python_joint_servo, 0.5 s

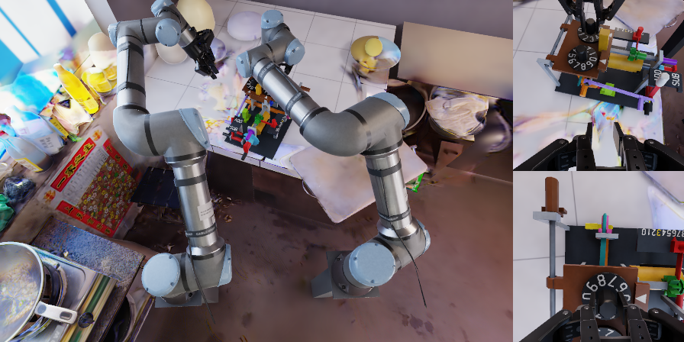R joints -62 -133 -53 -85 90 -218, 750 -63 181, 0 -1 -100, -91 42 -1, 31. L joints -82 -139 -35 -107 64 117, 789 172 233, -12 -46 -88, -96 27 -1, 30. Camera -122 18 1068, 47 0 -89, -4 -100 -2
right.servo_j([-1.078, -2.316, -0.920, -1.475, 1.562, -3.798])
right.gripper.move(0.031)
left.servo_j([-1.425, -2.434, -0.608, -1.876, 1.125, 2.034])
left.gripper.move(0.030)

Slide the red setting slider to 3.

right.servo_j([-1.076, -2.302, -0.863, -1.546, 1.563, -3.797])
right.gripper.move(0.032)
left.gripper.move(0.029)
